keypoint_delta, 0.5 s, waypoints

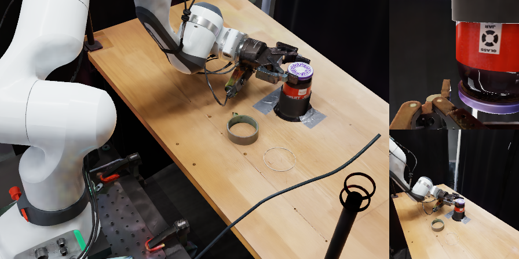R 279 840 1050, 87 4 -50, 50 1 87, 75. Camera 973, 0 71 71, 100 -1 0

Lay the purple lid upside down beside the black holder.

R502499502525501544476500459
